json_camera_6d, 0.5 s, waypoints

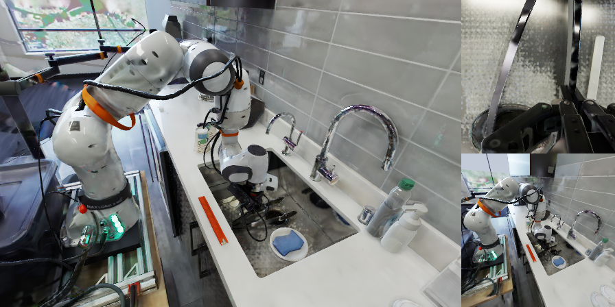R 105 256 1018, 3 79 62, -56 -50 66, 7. Camera 811, 5 -82 -57
{"arm": {"position": [0.105, 0.256, 1.018], "rotation": [-0.829, 0.365, -0.424, -0.559, -0.497, 0.664], "gripper": 0.007}}

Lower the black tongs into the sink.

{"arm": {"position": [0.105, 0.255, 1.018], "rotation": [-0.828, 0.367, -0.424, -0.560, -0.496, 0.664], "gripper": 0.000}}
